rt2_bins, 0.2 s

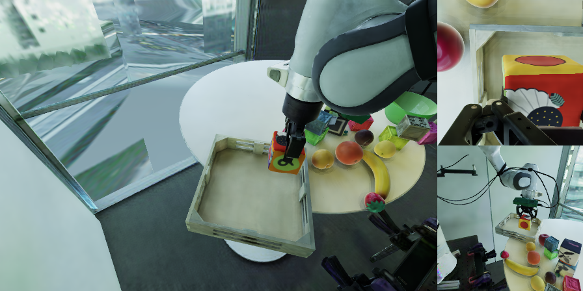R 525 102 127, 0 -1 -100, -71 70 0, 68. Camera 315 448 518, 58 -38 -72, -55 -84 0

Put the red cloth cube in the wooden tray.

0 128 131 125 128 128 128 173
